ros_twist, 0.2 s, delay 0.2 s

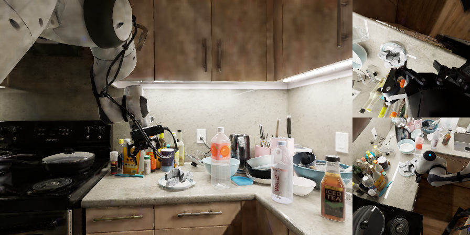R 713 148 155, 25 -2 -97, -71 68 -20, 88. Camera -9 -296 360, 93 37 0, 37 -93 -1

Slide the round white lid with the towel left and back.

finished: true
